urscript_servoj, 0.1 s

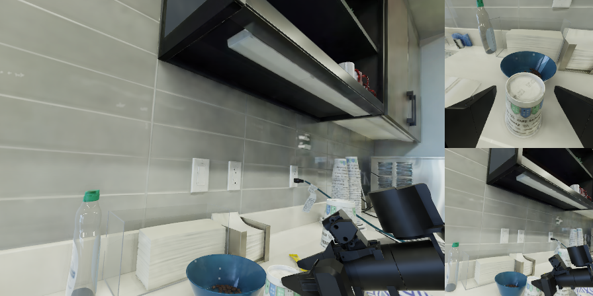R joints 13 97 65 11 0 0, 502 118 122, 91 21 -35, 23 -97 -1, 80. Camera 305 479 298, 75 -66 8, -66 -75 6
servoj([0.2335, 1.6879, 1.1387, 0.1862, 0.0038, 0.0073])
rq_move(17)

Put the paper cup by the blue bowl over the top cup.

servoj([0.2336, 1.7119, 1.1411, 0.2086, 0.0037, 0.0076])
rq_move(30)
